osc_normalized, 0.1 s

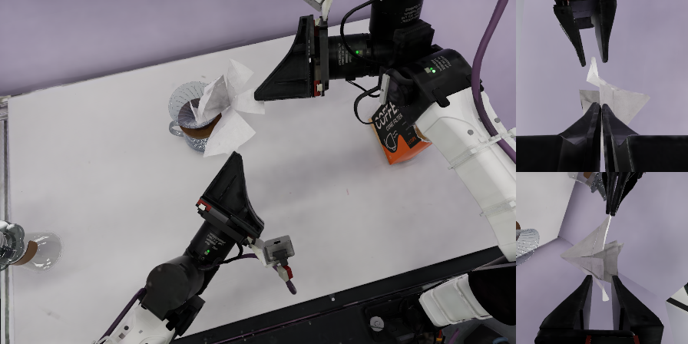R 393 -77 369, 26 95 -16, -46 27 85, 23. L 312 -17 321, 61 -73 30, 32 -12 -94, 0. Camera 138 -3 781, 31 -8 -95, -25 -97 0

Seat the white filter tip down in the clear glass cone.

[0.000, 0.000, 0.000, 0.000, 0.000, 0.000, 0.94, 0.000, 0.000, 0.000, 0.000, 0.000, 0.000, 1.00]
